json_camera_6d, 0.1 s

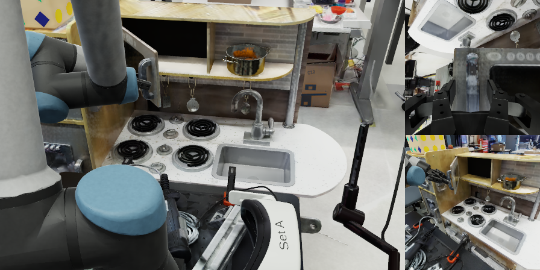R -159 -140 1022, 73 14 67, -55 -47 69, 42. Camera 786, 0 -83 -56
{"arm": {"position": [-0.159, -0.140, 1.022], "rotation": [-0.419, 0.868, 0.266, -0.545, -0.475, 0.691], "gripper": 0.042}}

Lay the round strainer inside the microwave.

{"arm": {"position": [-0.161, -0.140, 1.021], "rotation": [-0.415, 0.870, 0.265, -0.547, -0.472, 0.692], "gripper": 0.042}}
